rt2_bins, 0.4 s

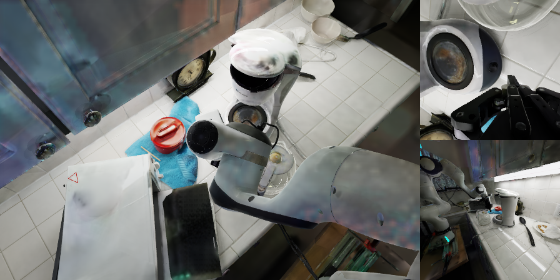R 529 -61 97, 13 -39 -91, -30 86 -41, 0. Camera 276 236 907, 34 -31 -89, -68 -73 -1

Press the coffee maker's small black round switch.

0 118 142 135 129 129 128 126
